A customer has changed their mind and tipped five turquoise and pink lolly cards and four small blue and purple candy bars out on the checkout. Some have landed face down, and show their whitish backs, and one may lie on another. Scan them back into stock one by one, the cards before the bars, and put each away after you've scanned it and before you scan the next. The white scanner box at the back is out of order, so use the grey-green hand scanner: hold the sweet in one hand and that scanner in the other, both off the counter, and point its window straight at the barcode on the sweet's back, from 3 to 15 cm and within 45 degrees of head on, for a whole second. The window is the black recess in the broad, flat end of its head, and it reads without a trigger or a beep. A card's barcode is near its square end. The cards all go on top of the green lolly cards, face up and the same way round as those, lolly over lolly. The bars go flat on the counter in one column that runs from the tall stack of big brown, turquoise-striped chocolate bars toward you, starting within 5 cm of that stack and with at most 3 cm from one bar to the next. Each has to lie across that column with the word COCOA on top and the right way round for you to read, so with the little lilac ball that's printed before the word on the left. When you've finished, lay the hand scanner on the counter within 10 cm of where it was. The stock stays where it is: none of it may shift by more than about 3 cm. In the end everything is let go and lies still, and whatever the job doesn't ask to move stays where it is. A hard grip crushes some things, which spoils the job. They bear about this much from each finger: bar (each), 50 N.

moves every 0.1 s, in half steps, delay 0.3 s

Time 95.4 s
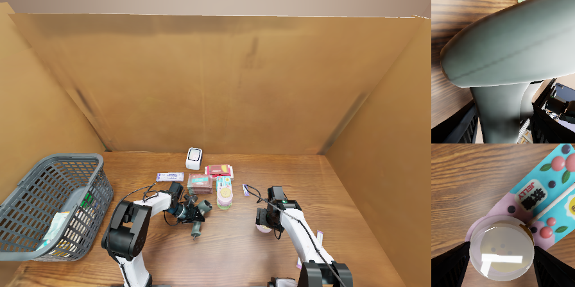C545 R553701324492598516598511486066 L485713329573568488568427496049

R321408523506412541500
R347418516508424537500
R372430512506438534500
R416450503505460525500
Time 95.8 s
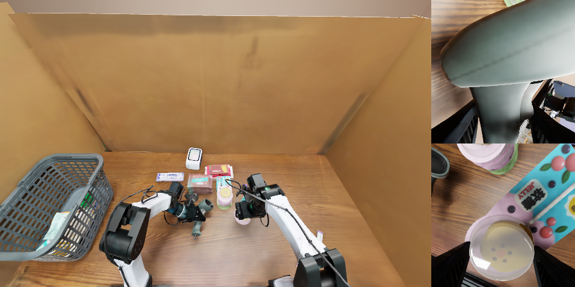C545 R527689328471596507592525530066 L486712329574566488566425493049

R446466501504474518500
R467474496503486514500
R473478498502490511500
R475480497503492510500
